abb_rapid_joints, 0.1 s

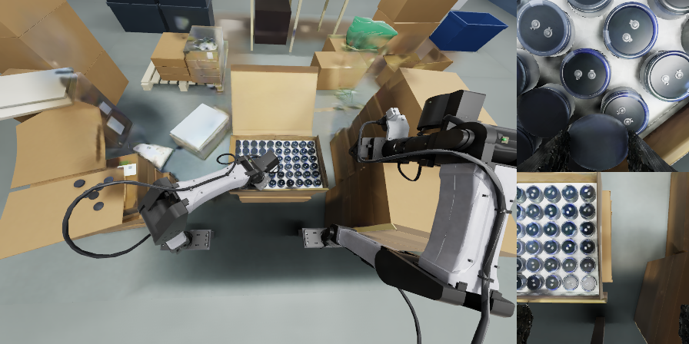R joints -13 78 98 -85 -7 -11, 273 -353 335, 43 3 -90, -1 -100 -4, 94. L joints -53 113 82 -46 -3 -9, 260 -16 87, 18 -15 -97, -70 -72 -2, 39. Camera 57 -1 752, 34 -1 -94, -2 -100 1
T_ROB_R: MoveAbsJ [-13.5,77.9,98.2,-85.4,-7.0,-11.3], vmax, fine, tool0;
T_ROB_R: g_MoveTo 94.0;
T_ROB_L: MoveAbsJ [-52.9,112.9,81.8,-45.7,-3.3,-8.6], vmax, fine, tool0;
T_ROB_L: g_MoveTo 38.8;

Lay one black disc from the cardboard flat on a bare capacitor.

T_ROB_L: MoveAbsJ [-53.2,111.7,81.4,-45.6,-1.9,-8.3], vmax, fine, tool0;
T_ROB_L: g_MoveTo 35.0;
